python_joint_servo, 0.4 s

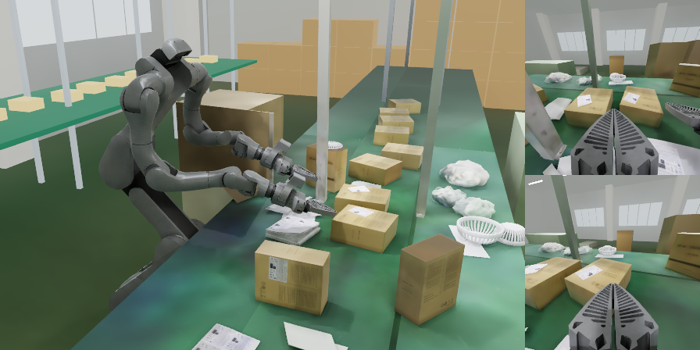R joints -54 2 -21 -98 -2 -26 -4, 648 18 121, 89 28 -35, 30 -95 0, 0. L joints 76 23 16 -135 -27 30 40, 527 208 178, 92 12 -37, 13 -99 0, 0. Camera 986 -1665 893, -33 88 -34, 94 35 0
right.servo_j([-0.937, 0.036, -0.368, -1.718, -0.028, -0.455, -0.064])
right.gripper.move(0.000)
left.servo_j([1.325, 0.402, 0.271, -2.361, -0.470, 0.526, 0.696])
left.gripper.move(0.000)

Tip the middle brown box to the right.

right.servo_j([-0.854, 0.068, -0.374, -1.563, -0.032, -0.377, -0.073])
right.gripper.move(0.001)
left.servo_j([1.130, 0.194, 0.344, -2.069, -0.346, 0.446, 0.819])
